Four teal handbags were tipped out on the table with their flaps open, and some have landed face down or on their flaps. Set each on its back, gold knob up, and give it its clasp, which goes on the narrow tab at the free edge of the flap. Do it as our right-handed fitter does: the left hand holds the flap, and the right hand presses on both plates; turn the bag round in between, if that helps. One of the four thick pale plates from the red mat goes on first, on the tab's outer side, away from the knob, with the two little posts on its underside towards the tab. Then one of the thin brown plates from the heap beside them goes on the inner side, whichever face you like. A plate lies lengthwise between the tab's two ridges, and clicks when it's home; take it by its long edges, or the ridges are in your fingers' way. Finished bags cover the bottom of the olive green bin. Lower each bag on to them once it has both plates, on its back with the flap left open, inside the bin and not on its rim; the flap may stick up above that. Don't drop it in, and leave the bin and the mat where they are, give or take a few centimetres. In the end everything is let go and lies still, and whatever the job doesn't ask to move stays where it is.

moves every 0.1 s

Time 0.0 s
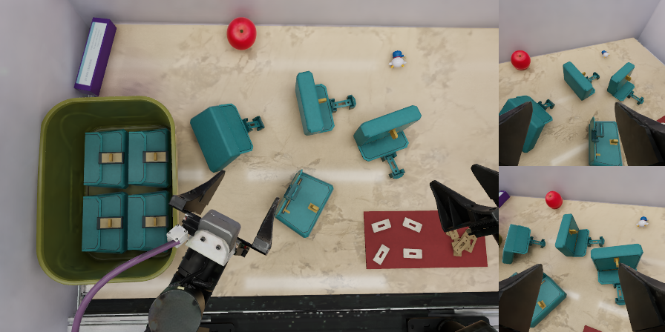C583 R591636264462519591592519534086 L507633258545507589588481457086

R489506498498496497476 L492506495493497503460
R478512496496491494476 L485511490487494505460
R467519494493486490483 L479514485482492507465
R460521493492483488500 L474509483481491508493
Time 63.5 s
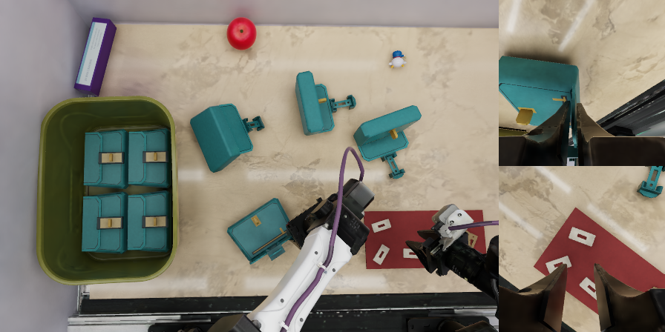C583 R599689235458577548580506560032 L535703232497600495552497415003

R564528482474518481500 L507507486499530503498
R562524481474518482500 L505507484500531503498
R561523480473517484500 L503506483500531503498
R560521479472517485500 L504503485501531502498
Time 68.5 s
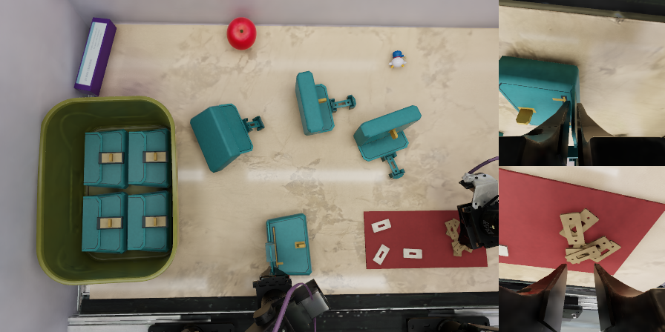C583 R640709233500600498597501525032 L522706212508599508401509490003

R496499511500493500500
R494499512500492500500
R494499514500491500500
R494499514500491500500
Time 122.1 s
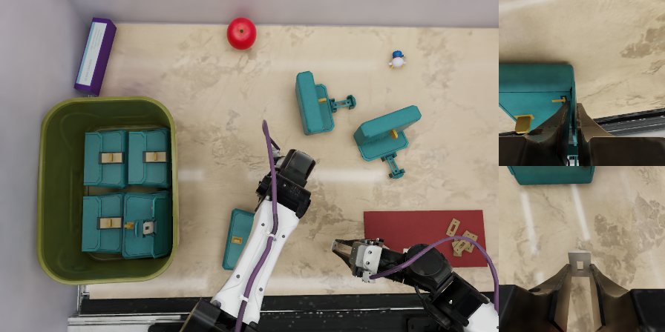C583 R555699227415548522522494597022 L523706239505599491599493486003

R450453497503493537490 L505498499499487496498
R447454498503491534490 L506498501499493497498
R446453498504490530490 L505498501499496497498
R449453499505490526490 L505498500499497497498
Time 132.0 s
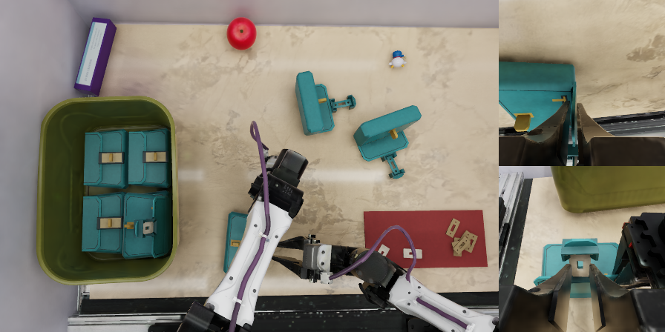C583 R517689226401511509509500600027 L521706239506599491600493495003

R495499497500499500510 L509499499500499496498
R498499498 L504500500
R499496500 L502501501
R499495500
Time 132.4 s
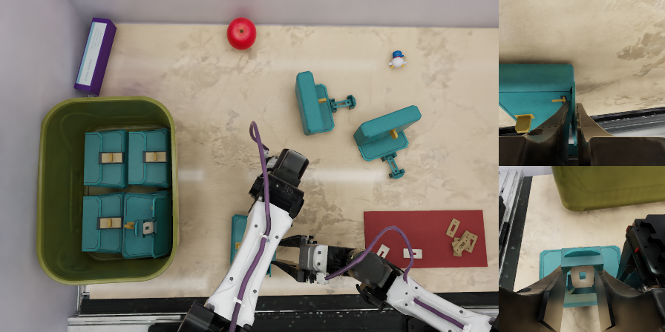C583 R516690225401512509509501600033 L523705239510599490599490497003

R499495500
R499495500
R511494499 L499501501
R524493498 L499501501
R538492496 L499502501
R550491493 L498502501
R552493495 L492502501
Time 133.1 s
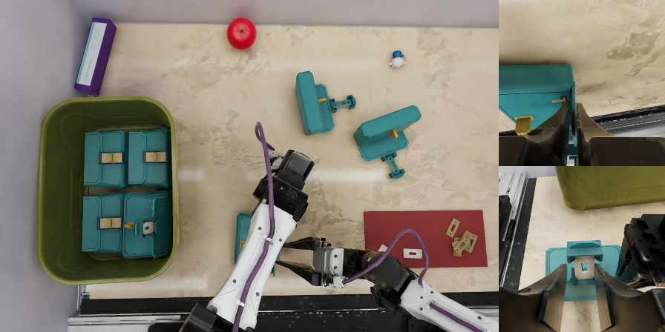C583 R524686224401509508508500600032 L526705239512599492599487495003

R551500495499502499500 L489502500499499504498
R550506495497505497500 L489502500499500504498
R554512497492509493500 L490502499499500504498
R557514501488513489500 L491502499499500504498
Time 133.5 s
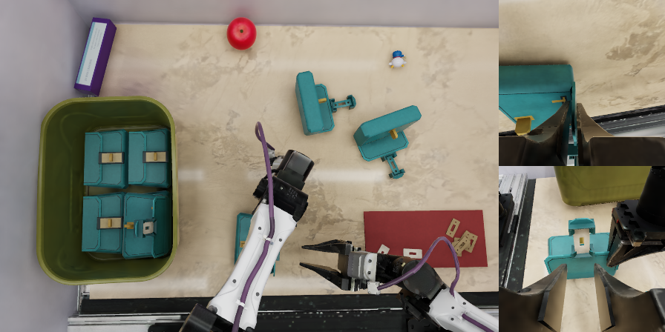C583 R537682224401508513513499599032 L526705239512599492599487495003

R545517502488512489500 L491502498498500503498
R544526501483514486500 L496500497499508504498
R546538501479516483500 L502499497499517504498
R554545503474520479500 L508498496499524504498
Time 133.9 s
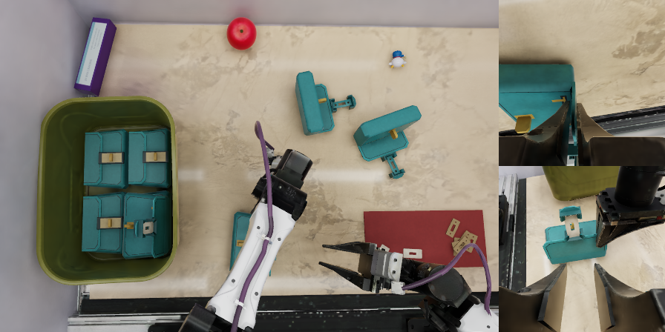C583 R546679226403513522522505597032 L524704239510599492599490490003

R558542504474522479500 L514498497499529503498
R558542503473522479500 L517502494499531503498
R558546502471522479500 L515504491498532503498
R557545501471522479500 L514504490498532503498
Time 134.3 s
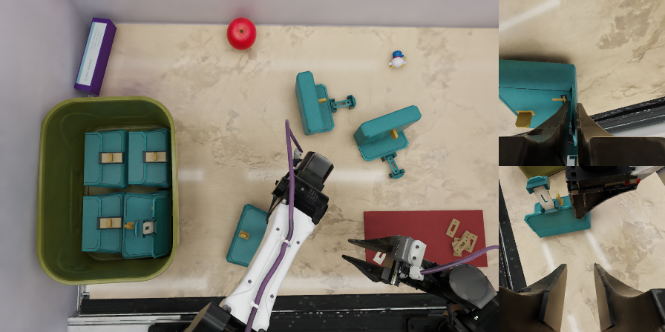C583 R558681229410527535540515591032 L528703239506599491594491467003

R555540501472523481500 L513504491499532503498
R553534500474523482500 L513505491499532503498
R553532500474523483500 L513505491499532503498
R554531499474523483500 L513505490499531504498
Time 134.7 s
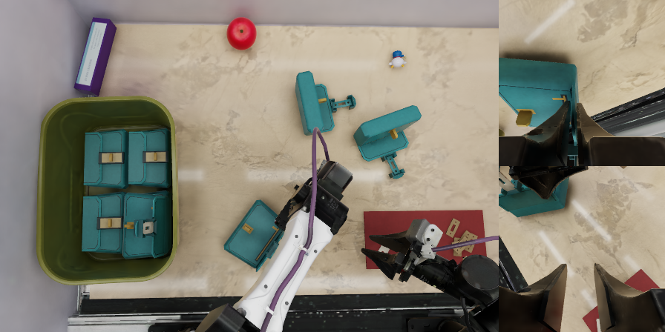C583 R572685232424547545561526575032 L531703236501600491579494439003

R554530498474523484500 L512505490499531503498
R554529496475523485500 L511505489500531503498
R553528494475523486500 L511505488500532503498
R552527493476523486500 L510506487500532503498
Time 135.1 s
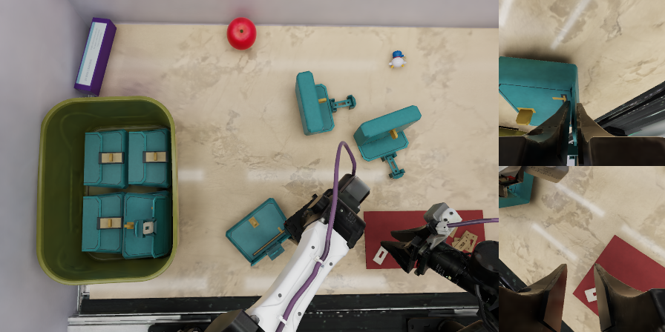C583 R584688235440562550577530556032 L534703233497600493559496419003

R551525492476523487500 L509506486500532503498
R551526492475523487500 L507506485500531503498
R551526491474524487500 L504506484500531502498
R551525490474524488500 L503504484501531502498
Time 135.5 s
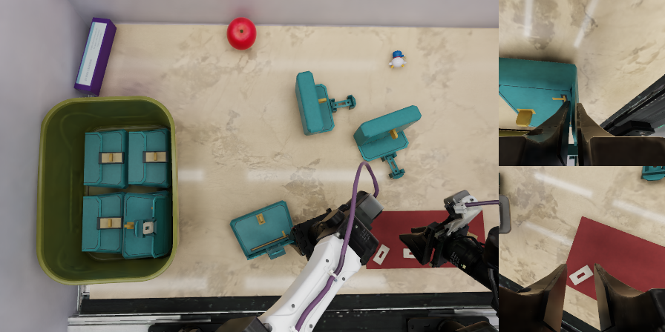C583 R596690238457575550590529533032 L535705229492600494534497406003

R550524488474523489500 L504500485502532500498
R550523487474523489500 L506497486502532499498
R549522486474523490500 L506496485502532498498
R548520485474522490500 L505498485502532498498
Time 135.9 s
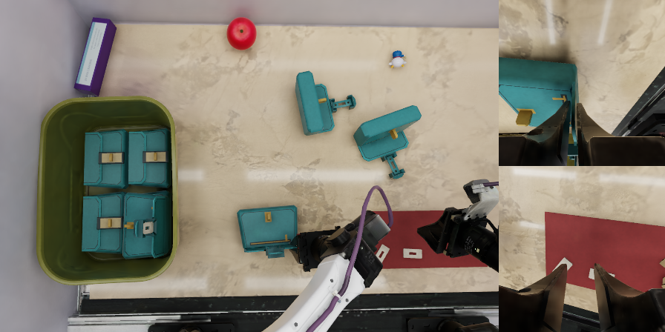C583 R608692240473586544596526509032 L535705225491600498505499400003

R548519484474523491500 L503499485502531499498
R548518483473522492500 L502499485502531499498
R547518482473522492500 L502499486502532499498
R547518481472522493500 L501500486502532498498
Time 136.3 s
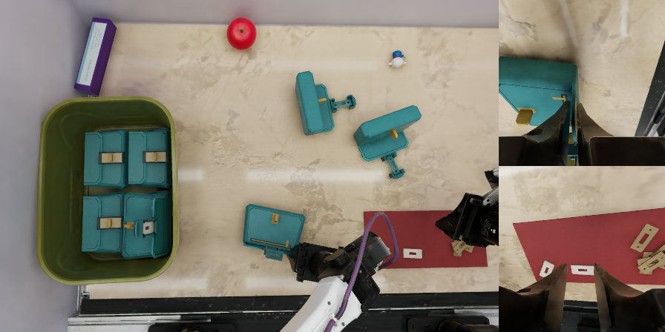C583 R621694243486593533597520485032 L534704221492600502477500403003

R546517479472522493500 L500499487502532498498
R546519478471521494500 L500499488502532498498
R545520477471521494500 L500500488502532498498
R537531475473517496500 L500500489502530498498
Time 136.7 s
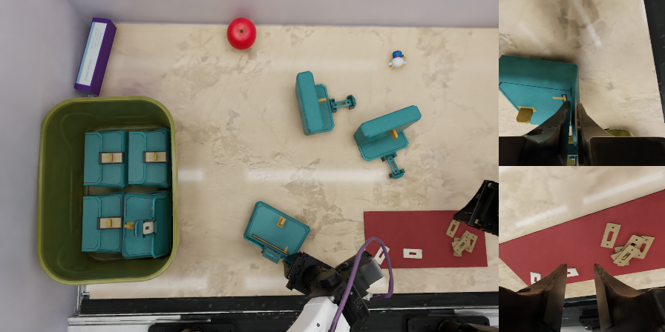C583 R634698246496598517592511463032 L531704217493600505451501413003

R529539473477514497500 L501501491502528498498
R520541472480510498500 L502501493502524497498
R513530474485507498500 L501501493502526497498
R508521474488505499500 L500501491502528497498
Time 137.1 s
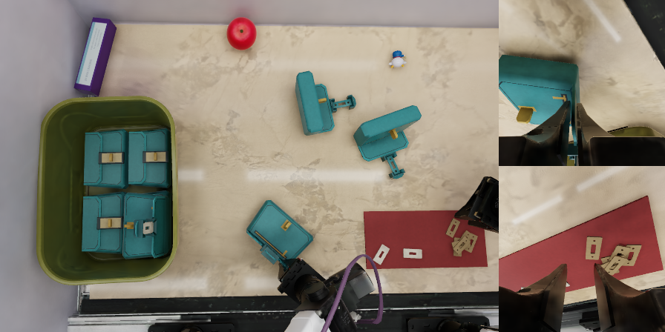C583 R639706246498600507589505455032 L529704215496600507435502424003

R505513473490503499500 L498501490502531497498
R504511472489503500500 L498501490501532497498
R504511470489503500500 L498502492501532497498
R504511470489503500500 L498503492501533497498
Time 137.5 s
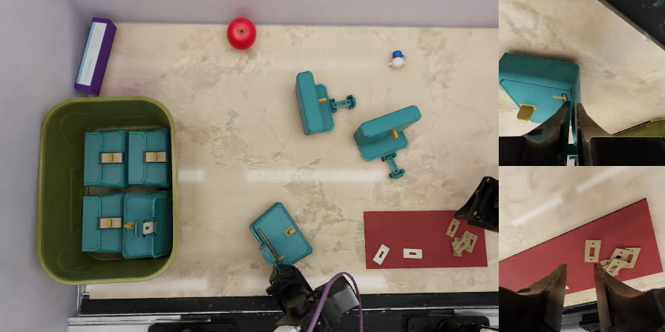C583 R639707246499600508589504455032 L526704213500600509418505444003

R503510472489503500500 L498504494501531497498
R501505480492502500500 L499505494500529497498
R500501489495501500500 L501504496499525497498
R499501494 L502505497499523497498
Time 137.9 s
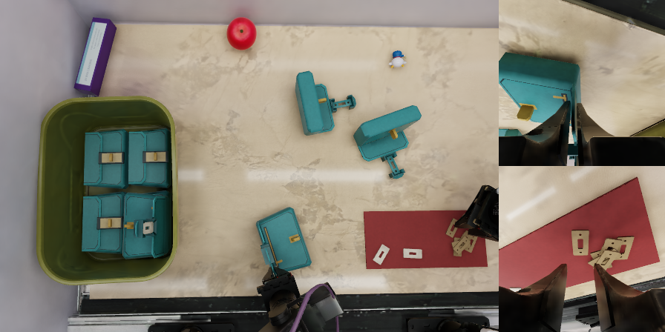C583 R640709239500600499588500452032 L523704212504599510405506470003

R499501497 L501505497499522497498
L500506496498522497498
L502505496498517497498
L505504496498511497498
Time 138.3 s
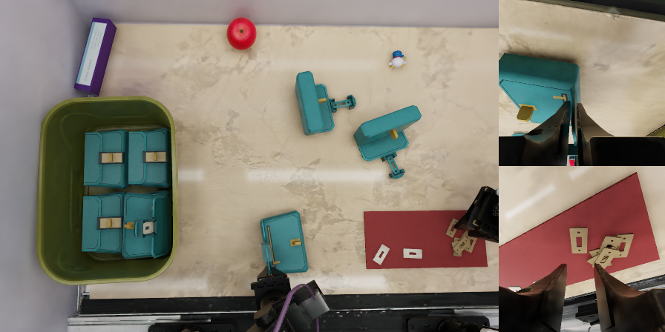C583 R640709239500600498588500452032 L521705212506599509401507485003

L508504496498507498498
L508504496498504498498
L507504496498503498498
L507504496498503498498
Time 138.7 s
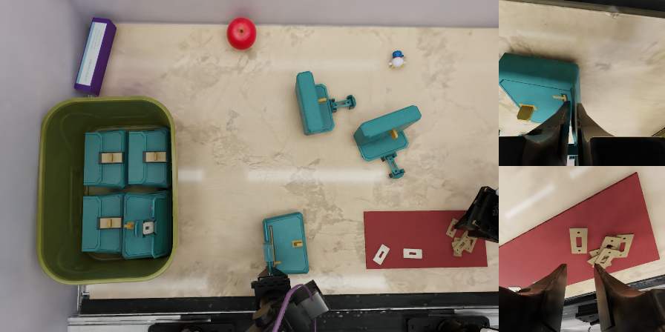C583 R640709239499600498588499452032 L521705212507599509401508489003

L506504496498502498498
L504504497
L502503498
L501502498
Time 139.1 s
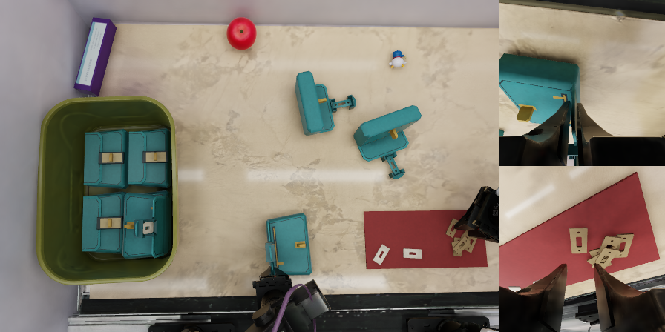C583 R640709239499600498588499452032 L522705212509599508401510490003

L500502498
L499502499
L499501499
hold
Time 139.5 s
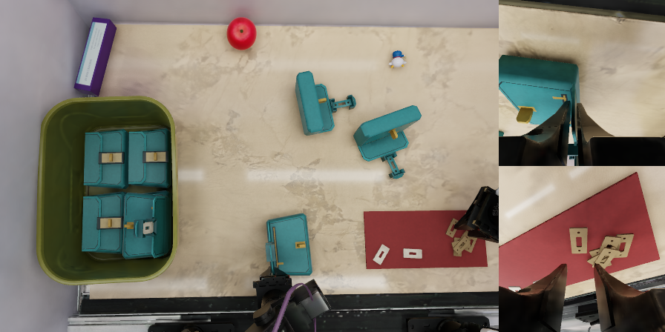C583 R640709239499600498588499452032 L522705212509599508401509490003

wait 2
R500504501
R499507501
R499511500
R499513501
R499512502
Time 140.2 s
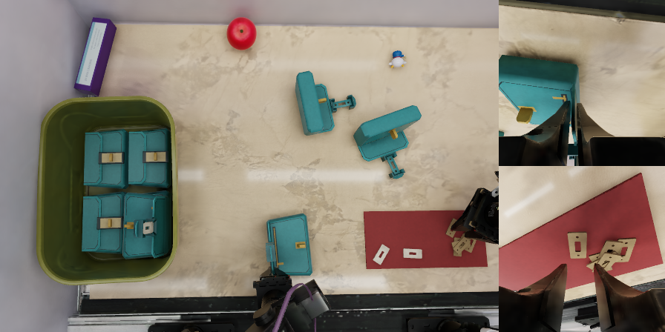C583 R640713237499600497588499452032 L523705212509599508401509490003

R500512504
R500510505
R500509505
R500508504
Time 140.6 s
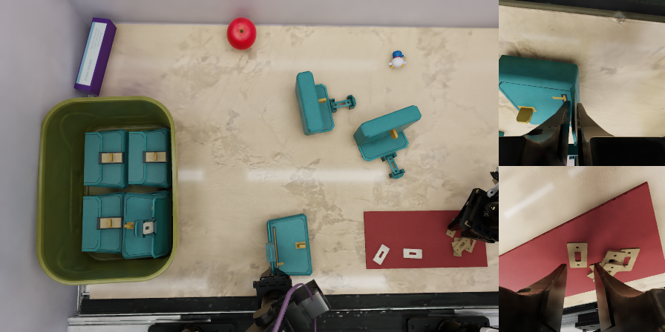C583 R640716238499600497588499452032 L523705212509599508401509490003

R499507504
R499506503
R499505503
R499504503
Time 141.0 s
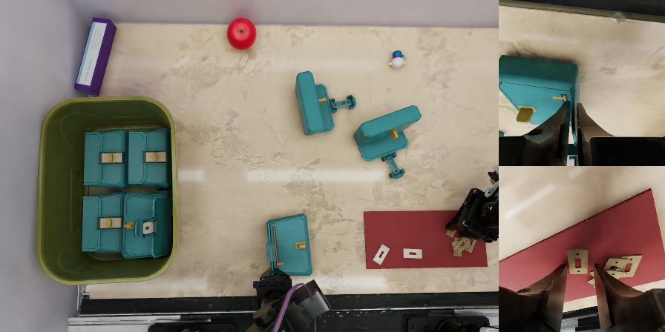C583 R640718238499600497588499452032 L522705212509599507401509490003

R499504503
R499503503
R499502502
R499502502
R499502502
R499502502
R499502502
R499502502
R499502502
R500502502
R500502502
R500502502
R500502502
R500502502
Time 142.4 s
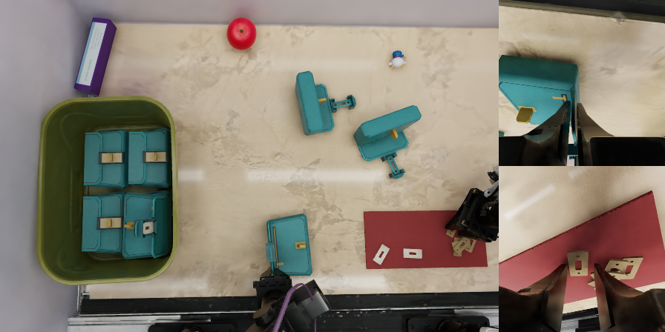C583 R640718238499600497587499452032 L522705212509599507401509490003

R500502502501499500468
R500502502501499500468
R501499500500499500479
R501499500500499500481
